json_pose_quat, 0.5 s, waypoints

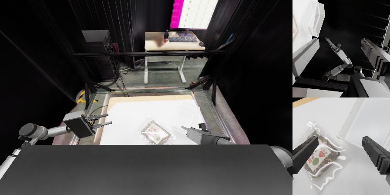R 359 -237 178, 62 27 -74, 1 -94 -33, 59. L 383 211 244, 26 -97 0, 22 6 97, 57. Base. Head 0 52. Camera 143 -1 738, 62 1 -79, 0 -100 -1
{"right": {"position": [0.359, -0.237, 0.178], "rotation": [0.161, -0.932, 0.052, -0.321], "gripper": 0.059}, "left": {"position": [0.383, 0.211, 0.244], "rotation": [0.708, 0.685, 0.173, 0.010], "gripper": 0.057}, "base": [0.000, 0.000, 0.000], "head": [0.000, 0.906]}

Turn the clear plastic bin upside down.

{"right": {"position": [0.366, -0.229, 0.148], "rotation": [0.096, -0.946, 0.101, -0.293], "gripper": 0.058}, "left": {"position": [0.383, 0.211, 0.243], "rotation": [0.707, 0.685, 0.174, 0.009], "gripper": 0.055}}
